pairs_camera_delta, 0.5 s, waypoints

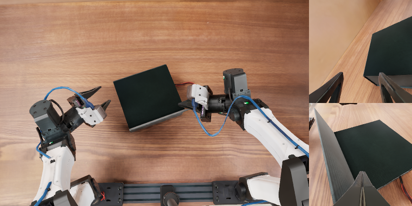R 89 6 844, -88 2 47, 14 -95 29, 0. L -162 -22 815, 68 -61 41, 46 79 40, 51. Camera 935, 1 -29 -96

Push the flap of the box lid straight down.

R: position x=+15 y=+72 z=+41 rotation rx=-1.0 ry=+0.1 rz=+0.4 | L: position x=-19 y=-29 z=-29 rotation rx=-12.3 ry=+8.3 rz=-15.1 grip=+9
